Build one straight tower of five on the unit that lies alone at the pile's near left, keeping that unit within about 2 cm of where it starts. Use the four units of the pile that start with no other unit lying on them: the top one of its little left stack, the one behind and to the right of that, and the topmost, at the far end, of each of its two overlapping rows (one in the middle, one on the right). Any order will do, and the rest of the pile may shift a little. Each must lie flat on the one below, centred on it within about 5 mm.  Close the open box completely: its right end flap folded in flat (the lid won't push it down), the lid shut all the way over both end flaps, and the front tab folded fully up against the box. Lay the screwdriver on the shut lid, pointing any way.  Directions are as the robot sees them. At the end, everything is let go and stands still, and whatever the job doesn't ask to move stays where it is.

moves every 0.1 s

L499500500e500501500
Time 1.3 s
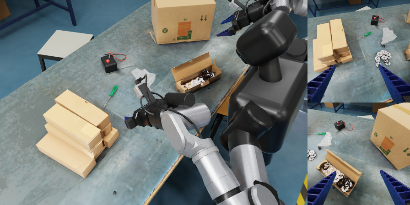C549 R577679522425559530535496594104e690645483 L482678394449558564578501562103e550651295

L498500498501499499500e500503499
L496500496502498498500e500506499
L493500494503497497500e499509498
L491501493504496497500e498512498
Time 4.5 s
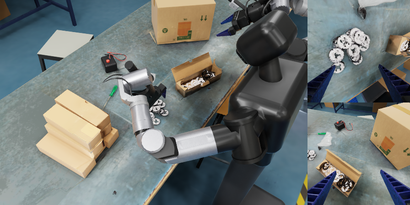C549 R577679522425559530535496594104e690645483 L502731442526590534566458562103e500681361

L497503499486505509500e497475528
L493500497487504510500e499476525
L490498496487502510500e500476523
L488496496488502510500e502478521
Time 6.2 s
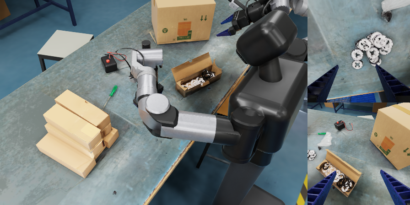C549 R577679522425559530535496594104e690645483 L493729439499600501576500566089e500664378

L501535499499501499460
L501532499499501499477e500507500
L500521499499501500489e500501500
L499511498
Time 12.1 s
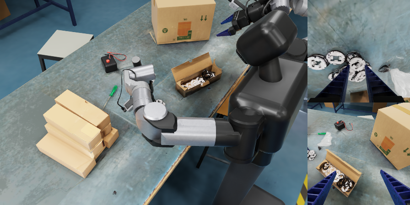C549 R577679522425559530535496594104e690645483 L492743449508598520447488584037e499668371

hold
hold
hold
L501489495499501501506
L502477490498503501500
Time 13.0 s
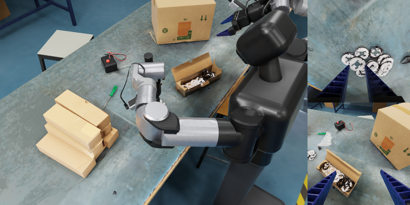C549 R577679522425559530535496594104e690645483 L498737435503600505468496595037e499662366

L510500480495510503500
L503500495498503501500
hold
hold
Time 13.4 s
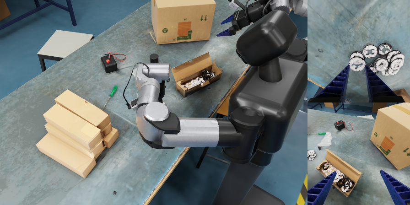C549 R577679522425559530535496594104e690645483 L501737430500600500477500597037e499661365

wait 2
L501505500
L503511500
L504513500
L502511499
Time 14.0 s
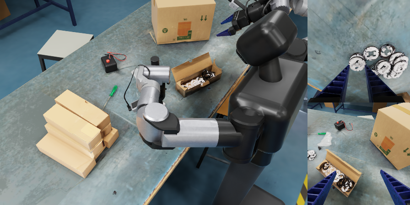C549 R577679522425559530535496594104e690645483 L501741430500600500477500597037e499663365

L501507500
L502505500
L501502501501500500514
L501501500500500500511
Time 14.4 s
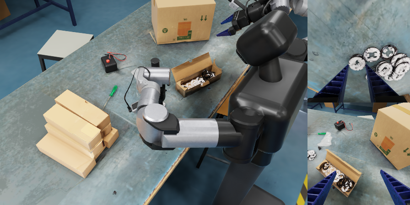C549 R577679522425559530535496594104e690645483 L501742430500600500477500597044e498663365

L501500500500500500505
hold
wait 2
L500489501
L500478502
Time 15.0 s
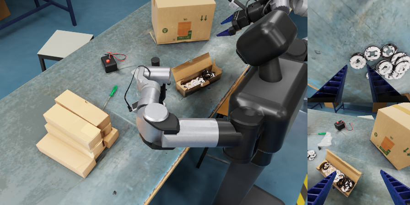C549 R577679522425559530535496594104e690645483 L502740430500600499477501597047e499663368

L497480524498509500500
L495488543495517500500
L496494553494519500500
L493497552494518500500
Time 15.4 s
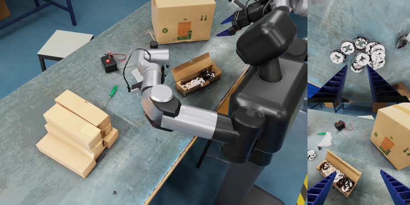C549 R577679522425559530535496594104e690645483 L501735447499600492504508600047e504662388

L494499543495514500500
L494499534496511501500
L495499517497505501500e524497530
L498498504e508495509
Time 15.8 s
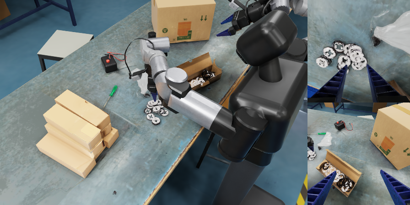C549 R577679522425559530535496594104e690645483 L500735459497599487518513598047e516663407

L495499499
hold
hold
hold
L500510500
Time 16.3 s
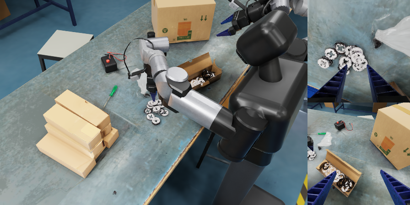C549 R577679522425559530535496594104e690645483 L499736459497599487517513598047e516663407

L500520499
L500519497
L500512498
L500507499
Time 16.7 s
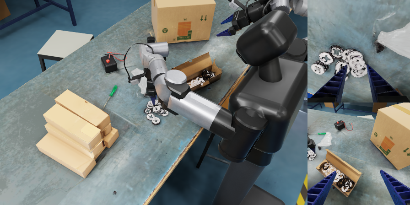C549 R577679522425559530535496594104e690645483 L499741458497599487517513598047e515665406

L500505499
L500503499500500500486
L500502500500500500486
L499501499500500500492
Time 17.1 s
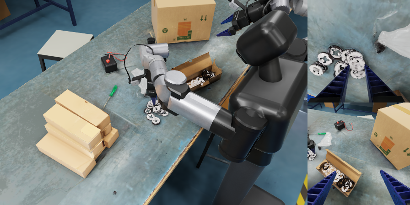C549 R577679522425559530535496594104e690645483 L499742458497599487517513598037e515666406

L499500499
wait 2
L500489497500501500507
L500478495501502499500
L502481479504507499500
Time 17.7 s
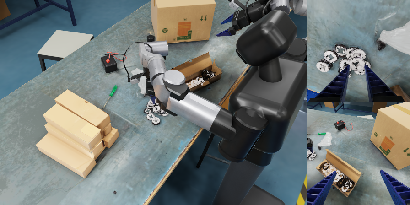C549 R577679522425559530535496594104e690645483 L498737455497599489520511597037e512663401

L504491462505512498500e467479443
L507498452504515497500e472482438
L506500452504516499500
L506500457505514498500
